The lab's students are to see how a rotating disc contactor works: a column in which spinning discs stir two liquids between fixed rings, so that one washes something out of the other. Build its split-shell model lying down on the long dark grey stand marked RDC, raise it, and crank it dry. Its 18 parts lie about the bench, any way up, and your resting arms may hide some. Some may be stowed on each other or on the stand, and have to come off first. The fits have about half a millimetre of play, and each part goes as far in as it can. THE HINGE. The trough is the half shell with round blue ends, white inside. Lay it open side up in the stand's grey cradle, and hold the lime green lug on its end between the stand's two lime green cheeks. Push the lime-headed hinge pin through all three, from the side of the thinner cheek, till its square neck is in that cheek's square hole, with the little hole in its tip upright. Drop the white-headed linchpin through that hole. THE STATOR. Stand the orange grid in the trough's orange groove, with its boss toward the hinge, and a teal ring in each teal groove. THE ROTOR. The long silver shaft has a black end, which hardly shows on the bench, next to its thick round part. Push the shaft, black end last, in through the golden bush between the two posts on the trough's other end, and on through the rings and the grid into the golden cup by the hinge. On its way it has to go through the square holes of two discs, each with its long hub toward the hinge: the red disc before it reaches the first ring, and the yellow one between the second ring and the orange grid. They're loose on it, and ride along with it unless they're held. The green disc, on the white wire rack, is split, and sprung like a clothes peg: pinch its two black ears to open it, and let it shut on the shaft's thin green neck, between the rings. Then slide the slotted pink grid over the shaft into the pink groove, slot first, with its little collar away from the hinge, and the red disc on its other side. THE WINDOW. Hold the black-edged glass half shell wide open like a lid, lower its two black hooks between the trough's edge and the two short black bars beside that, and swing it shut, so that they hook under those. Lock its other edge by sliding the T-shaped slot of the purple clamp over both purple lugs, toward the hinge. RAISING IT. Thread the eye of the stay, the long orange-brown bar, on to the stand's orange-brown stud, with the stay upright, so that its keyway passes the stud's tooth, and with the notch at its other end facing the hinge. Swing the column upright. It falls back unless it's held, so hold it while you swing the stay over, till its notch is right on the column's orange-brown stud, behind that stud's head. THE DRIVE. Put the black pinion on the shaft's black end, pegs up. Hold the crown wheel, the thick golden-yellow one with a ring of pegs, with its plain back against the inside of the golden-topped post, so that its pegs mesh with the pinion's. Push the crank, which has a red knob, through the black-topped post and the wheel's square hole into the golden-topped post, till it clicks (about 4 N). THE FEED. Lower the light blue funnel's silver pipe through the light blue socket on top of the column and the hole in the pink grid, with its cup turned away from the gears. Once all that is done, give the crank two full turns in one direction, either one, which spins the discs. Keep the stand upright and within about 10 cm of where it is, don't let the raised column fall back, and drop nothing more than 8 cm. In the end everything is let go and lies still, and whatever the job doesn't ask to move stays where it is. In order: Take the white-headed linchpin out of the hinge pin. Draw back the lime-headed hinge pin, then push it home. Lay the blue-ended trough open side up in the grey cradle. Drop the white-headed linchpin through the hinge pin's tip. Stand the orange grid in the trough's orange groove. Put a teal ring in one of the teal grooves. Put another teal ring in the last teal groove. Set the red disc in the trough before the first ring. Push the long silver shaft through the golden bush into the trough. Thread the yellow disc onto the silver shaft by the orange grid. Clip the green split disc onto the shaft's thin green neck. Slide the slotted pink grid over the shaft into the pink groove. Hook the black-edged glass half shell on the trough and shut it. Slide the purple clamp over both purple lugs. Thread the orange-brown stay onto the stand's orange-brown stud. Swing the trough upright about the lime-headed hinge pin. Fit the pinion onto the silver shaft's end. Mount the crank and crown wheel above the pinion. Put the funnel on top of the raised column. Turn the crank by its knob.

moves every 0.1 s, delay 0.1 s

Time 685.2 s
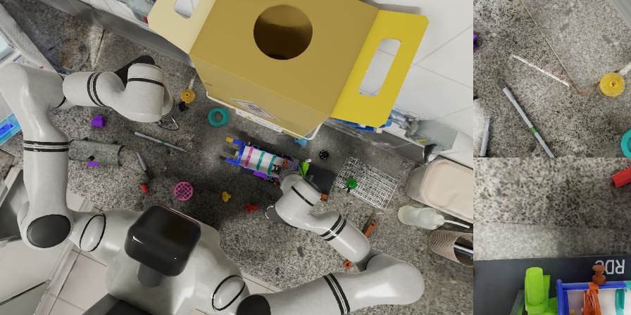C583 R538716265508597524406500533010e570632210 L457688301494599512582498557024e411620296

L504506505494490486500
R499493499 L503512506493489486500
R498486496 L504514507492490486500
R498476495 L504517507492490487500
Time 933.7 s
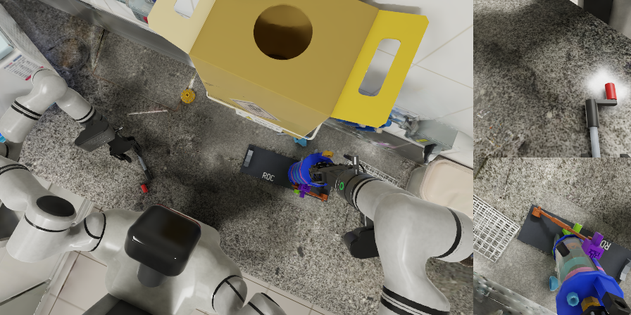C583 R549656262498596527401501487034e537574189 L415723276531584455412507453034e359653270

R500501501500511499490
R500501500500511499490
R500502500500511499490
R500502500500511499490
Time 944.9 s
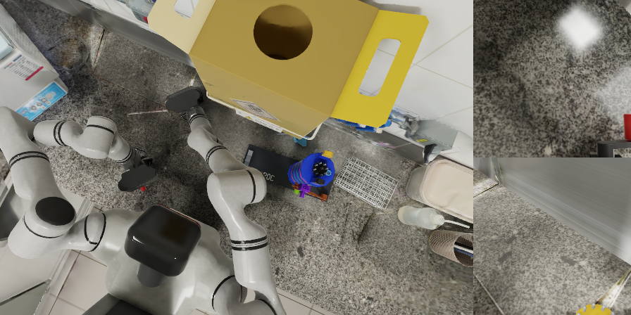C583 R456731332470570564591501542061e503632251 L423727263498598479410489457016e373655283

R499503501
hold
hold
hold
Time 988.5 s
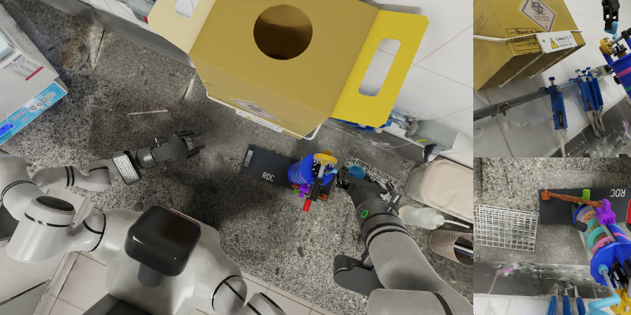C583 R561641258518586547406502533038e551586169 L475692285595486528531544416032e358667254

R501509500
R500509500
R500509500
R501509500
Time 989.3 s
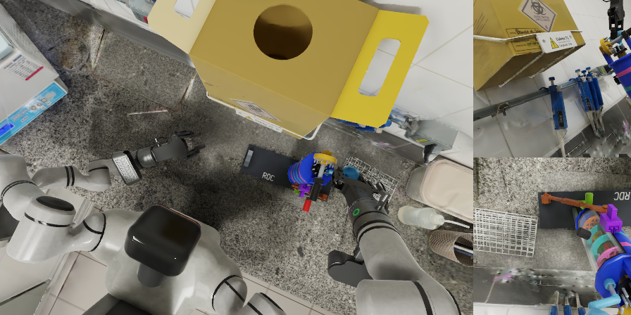C583 R562649258518586547405502533038e552587167 L475692285595486528531544416032e358667254

R501505500
R501505500
R500505500
R500505500
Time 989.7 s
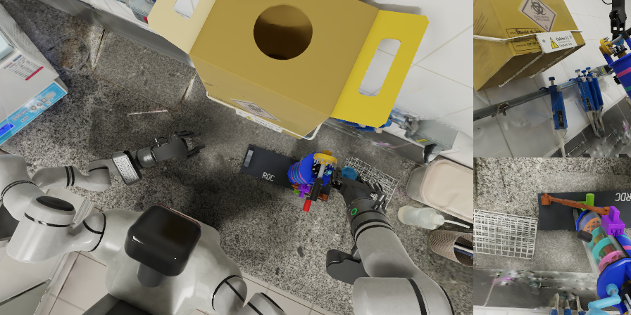C583 R562651258518586547406502533038e552588167 L475692285595486528531544416032e358667254

R501504500
hold
hold
hold
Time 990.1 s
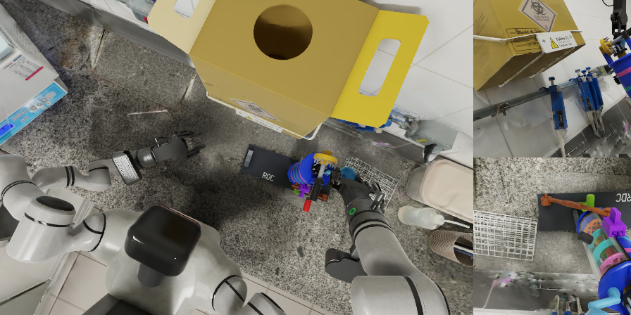C583 R562653258518586547406502533038e552588167 L475692285595486528531544416032e358667254

hold
R500500500500500500514
R500500500500500500508
R500500500500500500506
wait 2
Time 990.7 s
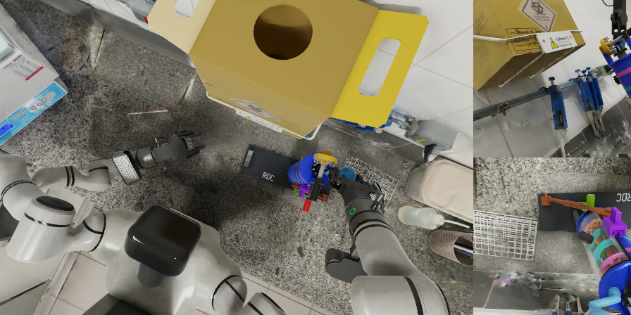C583 R562653258518586547406502533046e552588166 L475692285595486528531544416032e358667254

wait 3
R498494496
R497487493
R495476490
R493471486
R483475485496499501500
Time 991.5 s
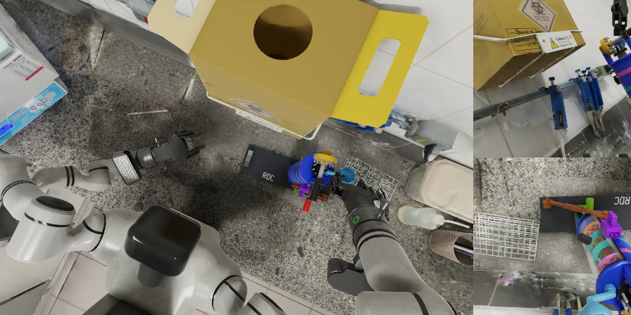C583 R561646254519587546406503533046e552589166 L475692285595486528531544416032e358667254

R474481485491500503500
R476487490491500502500
R477499487491499502500
R474507483491499503500
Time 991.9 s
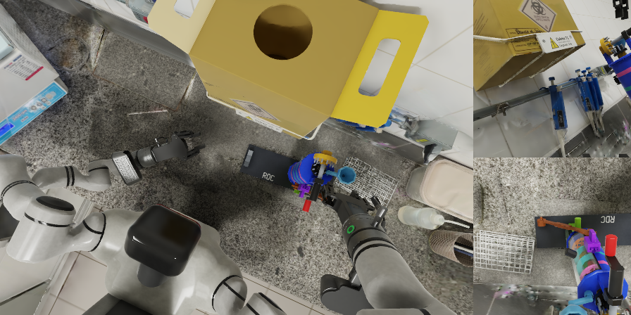C583 R552640248515592537406503533046e550584170 L475692285595486528531544416032e358667254

R475507483491500502500
R484505489494499501500
R490508492495499501500
R492511492496500501500
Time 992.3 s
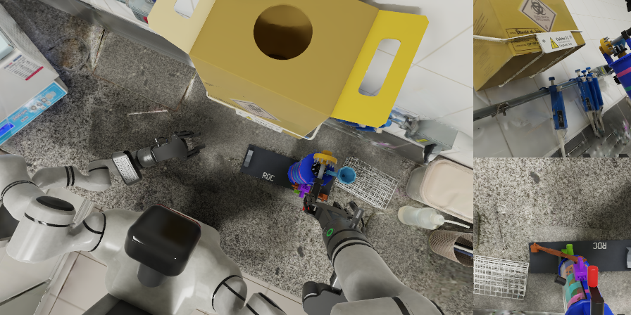C583 R544643243512595527405503533046e548582173 L475692285595486528531544416032e358667254

R494512492496500501500
R495509494497500501500
R496507495497500501500
R496506496
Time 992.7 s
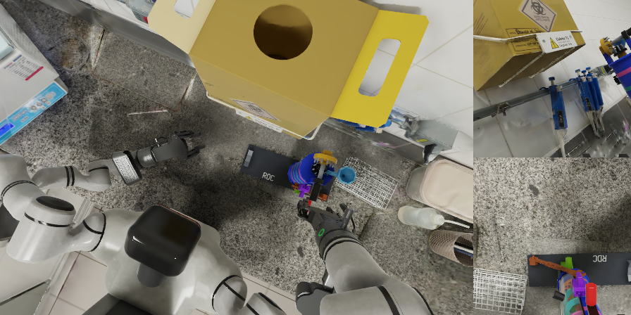C583 R542647240511597523405503532046e547582173 L475692285595486528531544416032e358667254

R497505497498500500500
R497504497
R498504497498500501500
R497504497
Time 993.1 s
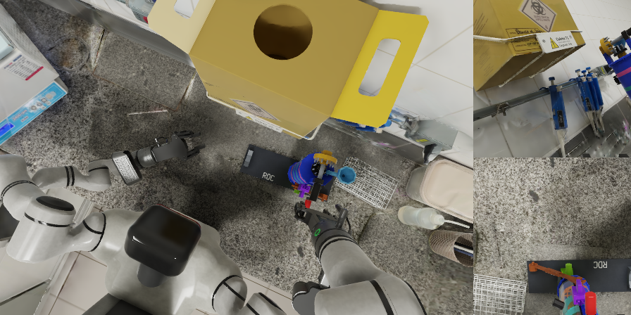C583 R541649238511597520405504532046e547582173 L475692285595486528531544416032e358667254

R498504498
R498502499
hold
hold
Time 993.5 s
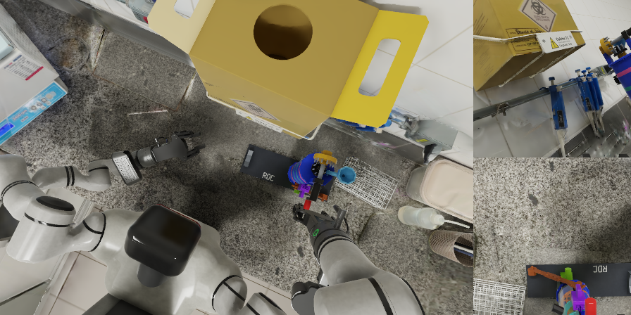C583 R541650238510598519405503532046e547582173 L475692285595486528531544416032e358667254

hold
R500509502500500500488
R501517504500500500488
R502518503499500500492
R502514502
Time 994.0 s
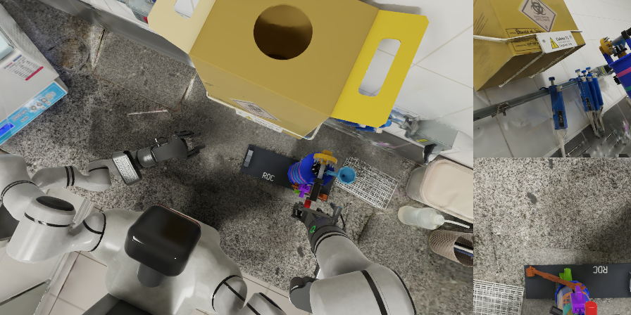C583 R541654239510598519405503532035e548582173 L475692285595486528531544416032e358667254

R502512501
R502510501
R502507501
R502506501
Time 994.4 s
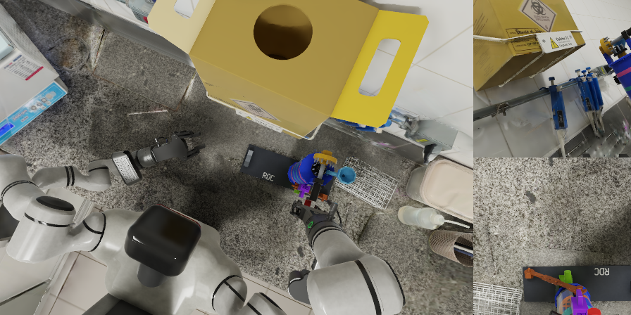C583 R541659240510598519405503532034e548582173 L475692285595486528531544416032e358667254

R501505501
R501505500
R502506500
R502506500
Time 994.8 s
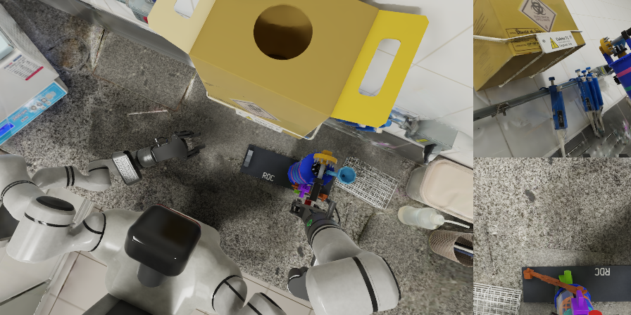C583 R541661240509598519405503532034e548582174 L475692285595486528531544416032e358667254

R501504500
R501502500
R501501500
hold
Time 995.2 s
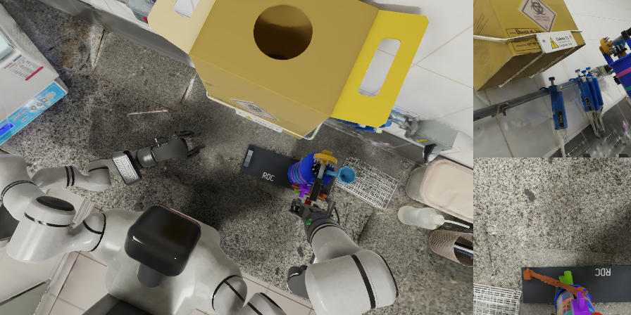C583 R541662240510598519405503532034e548582174 L475692285595486528531544416032e358667254

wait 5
R501501500500500500476
R500500500500500500476
R500500500500500500485
hold
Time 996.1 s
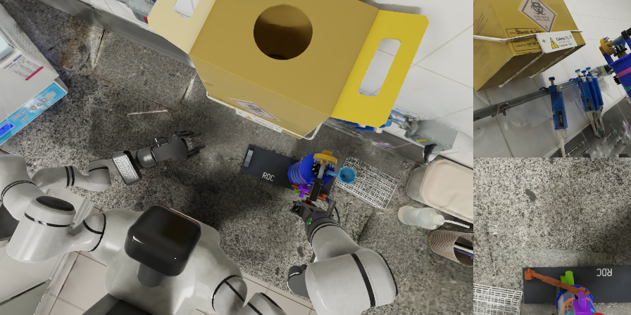C583 R542662240510598518405503532014e548582174 L475692285595486528531544416032e358667254

hold
hold
R500500500500500500505
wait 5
R503500499
R505500498
R511498496
R515495494
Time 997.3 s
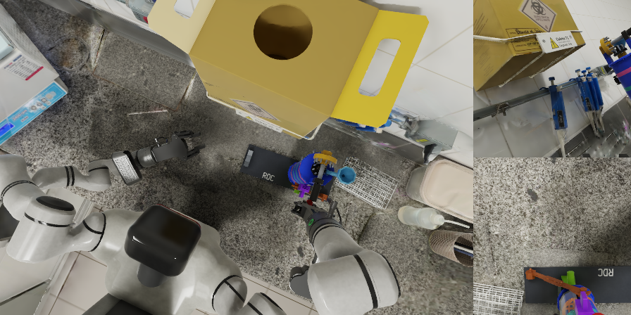C583 R543662240510598518405504531014e548582173 L475692285595486528531544416032e358667254

R515491495
R513488496
R510484497
R507482498
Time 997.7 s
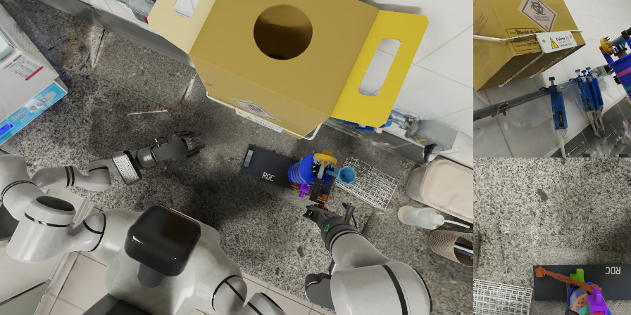C583 R548658238510598518405504532014e549584171 L475692285595486528531544416032e358667254

R500482500
R496482501
R492483503
R489485504
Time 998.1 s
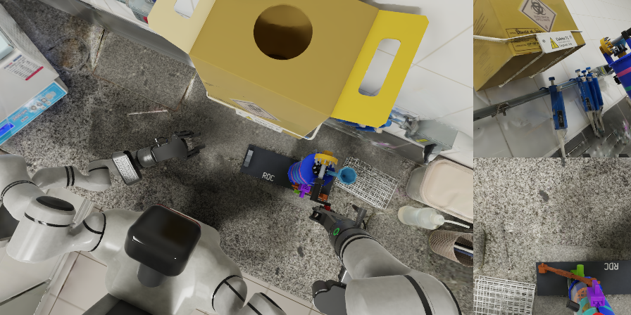C583 R549651238510598518405503532014e548583172 L475692285595486528531544416032e358667254

R485489505
R484492505
R482496506
R481500507
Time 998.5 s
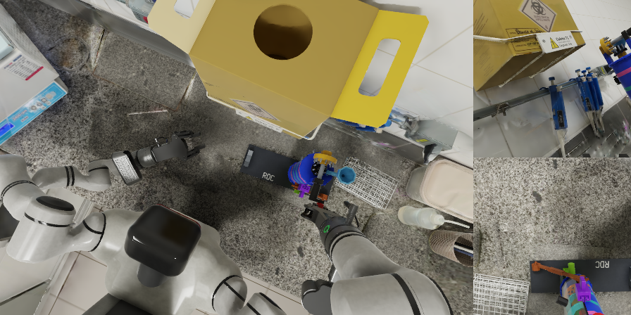C583 R543647240510598518405503533014e546580175 L475692285595486528531544416032e358667254

R482505506
R484509505
R488513504
R490515504
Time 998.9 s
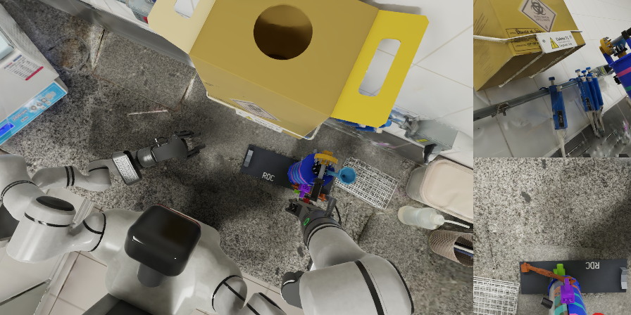C583 R536649242510598518405503532014e544578177 L475692285595486528531544416032e358667254

R494517502
R498519501
R504519499
R507517498
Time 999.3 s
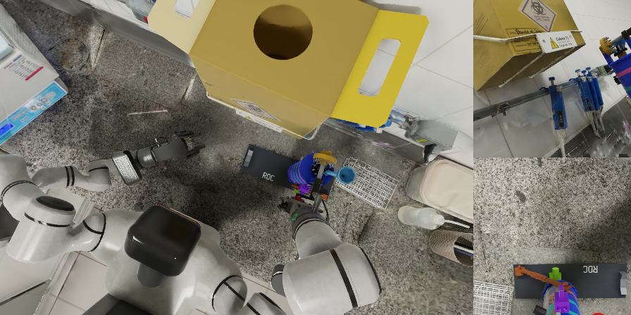C583 R534656243510598518405504532014e544578178 L475692285595486528531544416032e358667254

R511514497
R514512496
R516508495
R517505494
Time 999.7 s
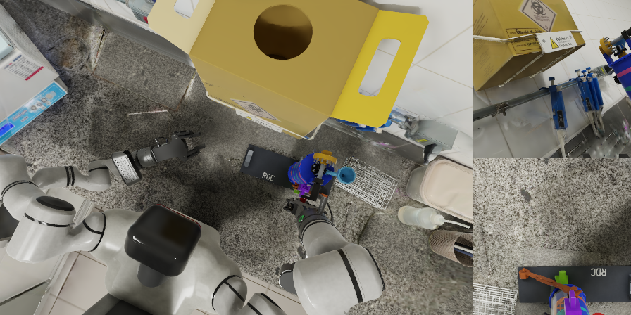C583 R539662241510598518405504531014e546580175 L475692285595486528531544416032e358667254

R518500493
R518496493
R516491495
R514488496
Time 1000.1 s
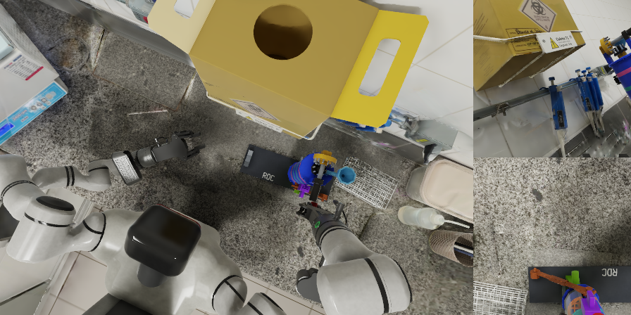C583 R546661239510598518405504531014e549583172 L475692285595486528531544416032e358667254

R510485497
R507483497
R502481500
R497481501
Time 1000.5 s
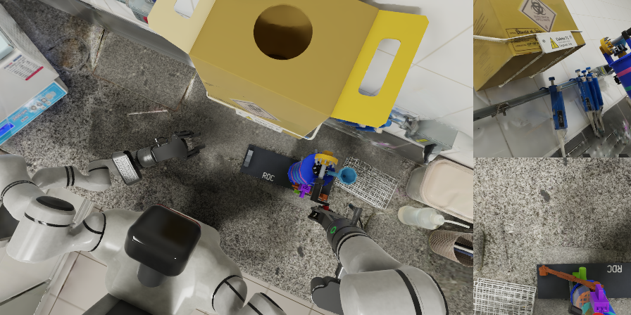C583 R550655237510598518405504532014e549584171 L475692285595486528531544416032e358667254

R492483503
R490485504
R486488505
R484490506
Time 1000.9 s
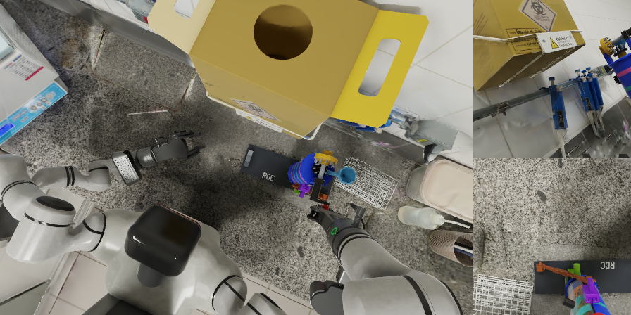C583 R546648239510598518405503532014e547582174 L475692285595486528531544416032e358667254

R482495506
R482499507
R483505507
R484508506
